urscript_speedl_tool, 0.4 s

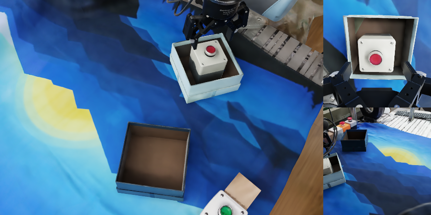R 143 625 540, 0 100 0, -95 0 -31, 89. Camera 755, 3 87 49, 100 -3 0

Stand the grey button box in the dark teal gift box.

speedl(in_tool([0.000, 0.001, 0.010, 0.00, 0.00, 0.00]), a=5)
rq_move(0)
